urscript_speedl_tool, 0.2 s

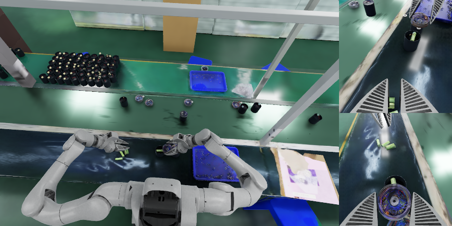R 12 1188 501, -66 75 10, 16 0 99, 69. L -262 1168 506, 58 79 21, 34 0 -94, 22. Camera 1301, 2 83 55, 100 -2 0

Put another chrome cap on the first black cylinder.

speedl(in_tool([0.091, -0.008, 0.125, 0.00, 0.00, 0.00]), a=5) # right
rq_move(133) # right
speedl(in_tool([0.000, 0.000, 0.000, 0.00, 0.00, 0.00]), a=5) # left
rq_move(208) # left
